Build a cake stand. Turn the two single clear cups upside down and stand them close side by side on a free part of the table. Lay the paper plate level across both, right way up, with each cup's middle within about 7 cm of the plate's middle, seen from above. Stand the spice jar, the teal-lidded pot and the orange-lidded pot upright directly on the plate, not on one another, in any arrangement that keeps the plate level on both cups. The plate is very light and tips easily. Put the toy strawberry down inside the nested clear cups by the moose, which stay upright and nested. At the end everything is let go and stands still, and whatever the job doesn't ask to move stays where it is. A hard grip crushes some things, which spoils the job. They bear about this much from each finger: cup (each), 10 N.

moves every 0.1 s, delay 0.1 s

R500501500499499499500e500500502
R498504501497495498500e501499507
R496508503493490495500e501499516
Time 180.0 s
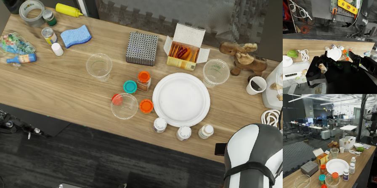C573 R554699267472596508406471516081e504586176

R494513504488483492500e502499527
R492517507483476489500e503499538
R491520511479469487500e503501550
R491522516475464485500e504503560
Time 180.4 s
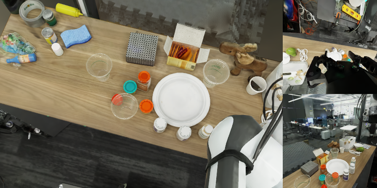C573 R551703268482598492402482500081e503586183

R491524522472459484500e504507569
R490526528471455483500e504512575
R489528535470452482500e503517579
R484530544470449482500e502523581
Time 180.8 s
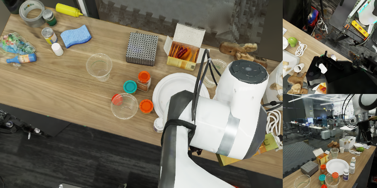C573 R545711274510593464408495461081e503588200

R477531554471447482500e500529582
R466531564473446483500e497535581
R454532573477446484500e496540578
R441533579480447485500e494545574
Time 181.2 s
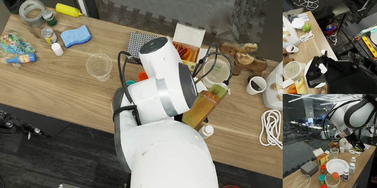C573 R535720289549576458442493419081e502595220

R428533582484448487500e493549570
R416533583488450489500e491552565
R406531581492453492500e490554559
R399527577496458494500e490555553
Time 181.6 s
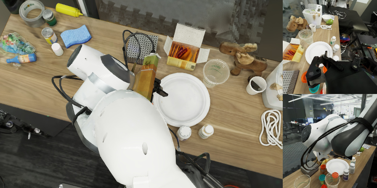C573 R510730311575565485492487401081e499607238

R395521571500462496500e490555547
R395515564502467498500e490554542
R399510556504472500500e491552536
R408505548505477502500e491549531
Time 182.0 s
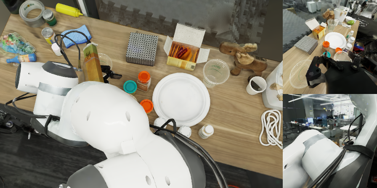C573 R477735329576563517530489405081e495620249

R419501541506482503500e492545526
R432498535505486504500e493540521
R446496529505490503500e494534517
R460496523503494502500e495528513
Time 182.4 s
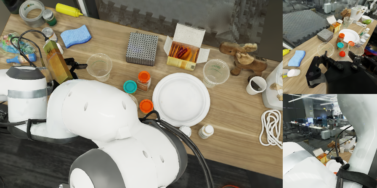C573 R453735339568564535548498412081e493630255

R474497516502496501500e496522510
R486498511e497515506
R495498508
R499498506
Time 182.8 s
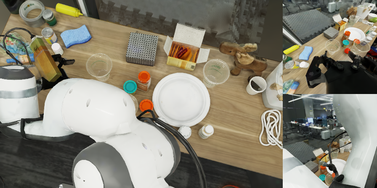C573 R447735342565565539551500414081e492634258

R500497506
R500496505
R500496505
R500497504
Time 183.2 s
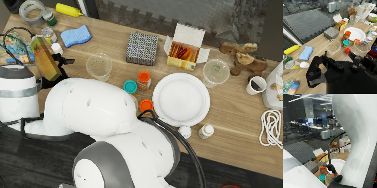C573 R447734343566564539551500414081e492635258

R499499503
hold
hold
hold
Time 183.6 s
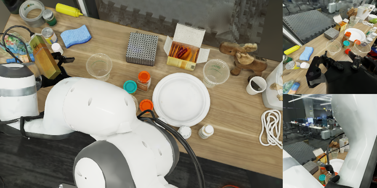C573 R447734344566564539551499414081e492636258

hold
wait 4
R502514501502500497500
R503529503504500493500
R502529503504501494500
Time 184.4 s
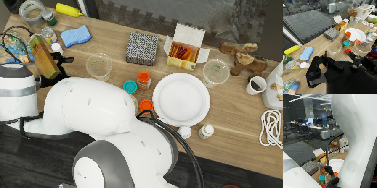C573 R447735344567562540552499414081e491638259

R502538503506501492500
R501542505507502492500
R502532505507502494500
R502533505507502494500
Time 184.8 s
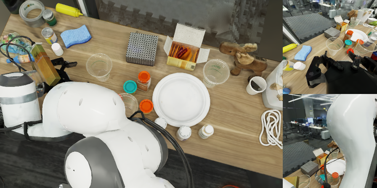C573 R447746344572555543552498415081e485645261

R502531506507502494500
R502529506506502494500
R502523505505502496500
R501520504505502496500
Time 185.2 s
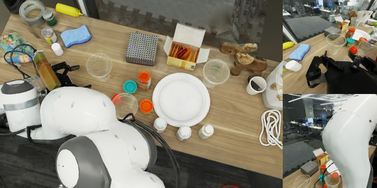C573 R448755345575548544552497415081e480652261

R502517505505502497500
R502515505505502497500
R502515504505501498500
R502514503505501498500
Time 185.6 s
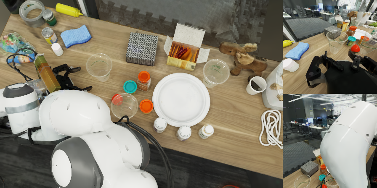C573 R448759346577545545552497414081e477657262

R502513502504501498500
R502512502504501498500
R502511503504501498500
R502509503504501499500
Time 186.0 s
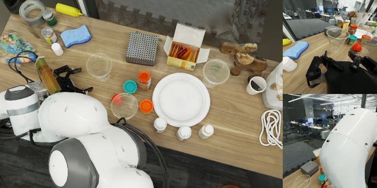C573 R448762346578542546552497414081e475660261

R502507502504502500500
R502504501503502500500
R501502501503501500500
R501502501503501500500
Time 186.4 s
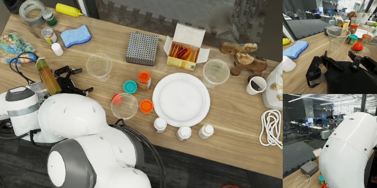C573 R448763347579541546551498414081e474662261

R501502501
R502502501
R501502500
hold
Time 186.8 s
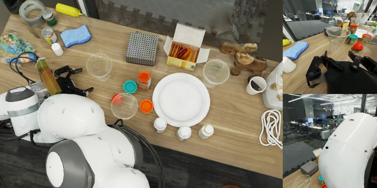C573 R449763347579540546551499414081e473662261

hold
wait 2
R510502506
R519504511
R519504512
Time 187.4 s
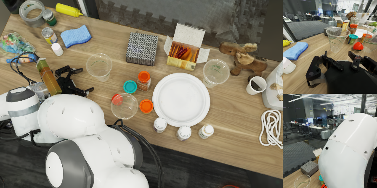C573 R450763347580539546550500413081e473663261

R520505514
R518506513499498502500
R516506513498498502500
R514506511498498502500
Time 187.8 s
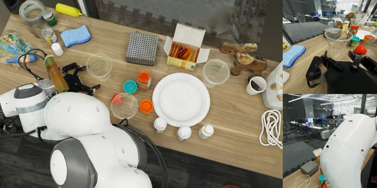C573 R456764351581538546549501413081e476663262

R509505508498498502500
R507504507498498502500
R506503507498497502500
R506503508497497502500
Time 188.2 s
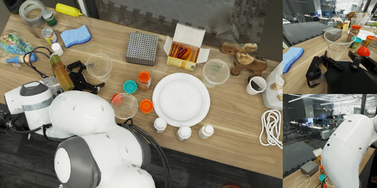C573 R459765352581538545549501413081e477663262

R505503507497497502500
R506503507497497501500
R507502507497497501500
R505502506497497501500
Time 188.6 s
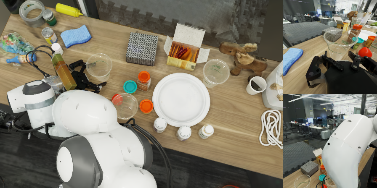C573 R461765354580538545548502413081e478663262

R503501505497497501500
R501501504497497501500
R500501504497497501500
R500501504497497501500
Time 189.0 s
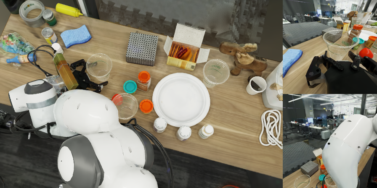C573 R462765354581538545548502412081e479663262

R500501504497497501500
R501500503498498501500
R501499502
hold
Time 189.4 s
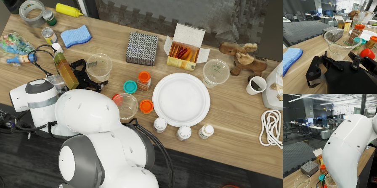C573 R462766355579540546550500413081e479663263

R499498499
R499498498
R499499498
R499499497
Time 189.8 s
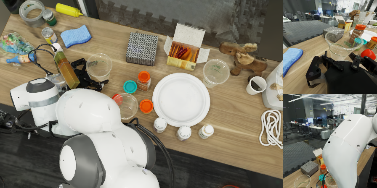C573 R462766355579540546550500414081e480663263

R499500498
R500500498
hold
hold
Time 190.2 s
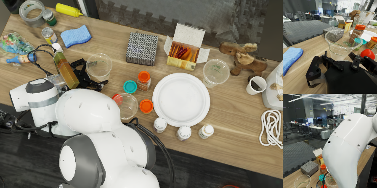C573 R462766355579540546551500414081e480663263

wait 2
R501500499500500500491
R500500499500500500491
R500500499500500500492
hold
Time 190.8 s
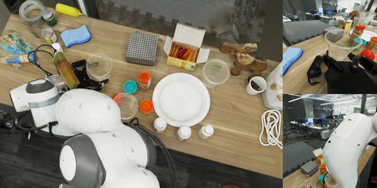C573 R462766355579540546551500414072e480662263

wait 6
R501485500
R502471501
R496458504501497500500
R492450507501494498500
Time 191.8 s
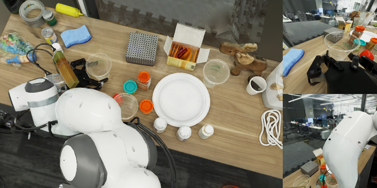C573 R461761356578541547551501414072e481659262

R480461511501488496500
R472476513501485495500
R468490515501483495500
R476499511500487496500
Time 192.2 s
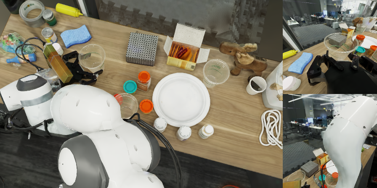C573 R455751359573538557560503420072e482652262

R479502512500488496500
R482501513500489496500
R483501515501490495500
R484501514501491495500
